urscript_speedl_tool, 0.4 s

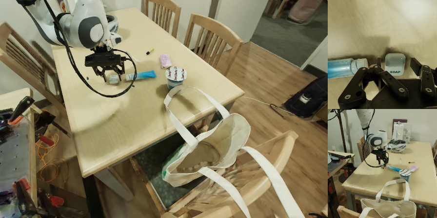R -249 498 590, 0 100 0, -99 0 -13, 68. Camera 515, 0 78 63, 100 0 0

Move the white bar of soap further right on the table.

speedl(in_tool([0.001, 0.000, -0.001, 0.00, 0.00, 0.00]), a=5)
rq_move(174)
